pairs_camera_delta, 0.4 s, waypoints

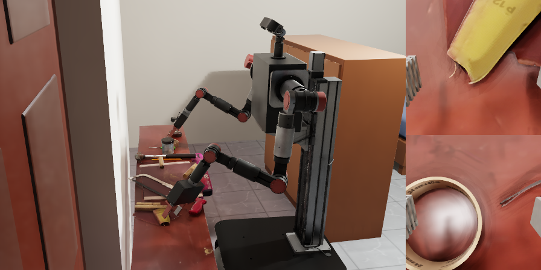R -182 -19 2450, -57 74 36, 13 -35 93, 70. L -126 311 1629, -52 79 32, 55 3 84, 70. Camera 889, 0 -94 -34

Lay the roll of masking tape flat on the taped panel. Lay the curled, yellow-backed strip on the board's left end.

R: rotation rx=+0.0 ry=-0.1 rz=+0.0 | L: position x=-13 y=-29 z=-3 rotation rx=-7.6 ry=+22.0 rz=-6.6
